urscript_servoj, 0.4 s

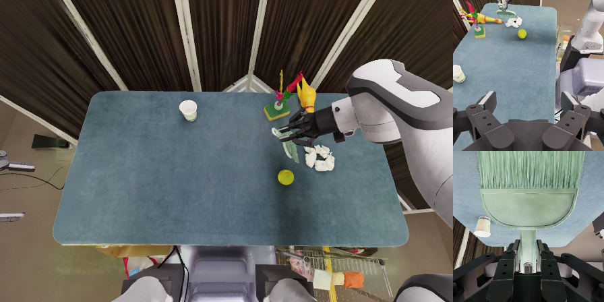R joints -18 8 3 -121 49 104 5, 523 -209 251, -3 77 -64, -100 -3 0, 21. L joints 1 -36 38 -130 -21 81 68, 292 378 439, 10 -71 -70, -99 -14 0, 85. Camera 224 -16 849, 37 -1 -93, 1 -100 1
servoj([-0.3139, 0.1437, 0.0569, -2.1109, 0.8520, 1.8125, 0.0908]) # right
rq_move(193) # right
servoj([0.0236, -0.6196, 0.6719, -2.2630, -0.3599, 1.4196, 1.1842]) # left
rq_move(0) # left

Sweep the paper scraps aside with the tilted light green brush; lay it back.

servoj([-0.2154, 0.0182, 0.1291, -2.2933, 0.7947, 2.0656, 0.1975]) # right
rq_move(255) # right
